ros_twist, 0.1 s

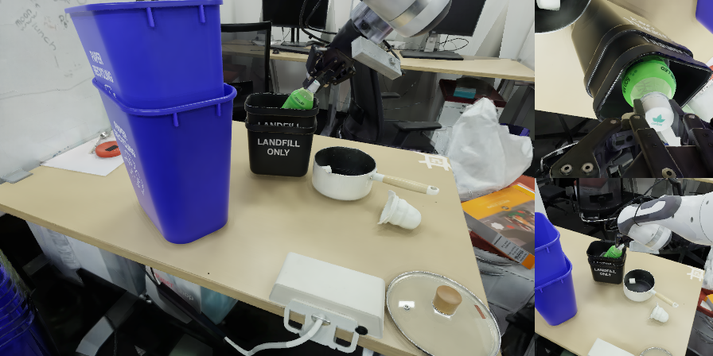R 768 -55 262, 58 22 -79, 22 89 41, 30. Camera 266 496 458, 65 -54 -54, -63 -78 2

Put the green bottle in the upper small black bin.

twist: {linear: {x: 0.000, y: 0.000, z: 0.000}, angular: {x: 0.00, y: 0.00, z: 0.00}}
gripper: {position: 0.006}
